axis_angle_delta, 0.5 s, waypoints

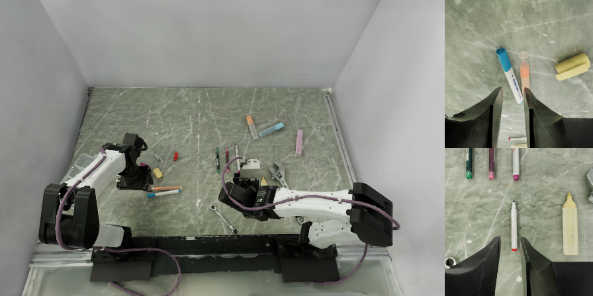R 190 -92 99, 80 2 -60, 3 -100 0, 23. L 212 242 61, 3 2 -100, 100 -5 3, 24. Camera -179 18 968, 52 -4 -85, -3 -100 3

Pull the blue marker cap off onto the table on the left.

right position: 0.0 0.1 0.0; rotation: 0.94 -0.34 0.00 0.1; gripper: 2.3
left position: -1.4 0.2 -2.2; rotation: -0.13 0.21 0.97 10.2; gripper: 2.3
